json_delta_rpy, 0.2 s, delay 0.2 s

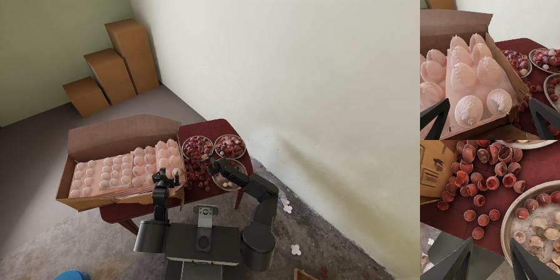R 466 -6 153, 18 32 -93, 61 -77 -15, 46. L 364 247 284, 93 2 -36, 3 -100 1, 99. Camera -110 -20 1204, 63 4 -78, 7 -100 1

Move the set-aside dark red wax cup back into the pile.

{"right": {"position": {"x": -1.5, "y": -8.4, "z": 6.3}, "rotation": {"roll": 0.1, "pitch": 0.3, "yaw": -0.2}}}
